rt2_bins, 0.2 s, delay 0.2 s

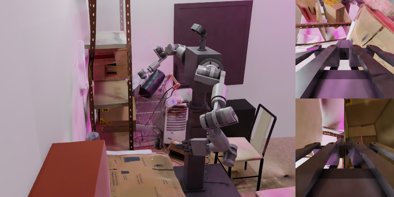R 478 -433 250, 59 74 -33, 0 -41 -91, 2. L 184 422 248, 64 -69 -34, -17 30 -94, 0. Camera 514 1774 1060, -10 -93 -34, -99 11 0

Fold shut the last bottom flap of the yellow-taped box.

0 128 137 129 122 128 128 255 128 128 128 128 128 128 255
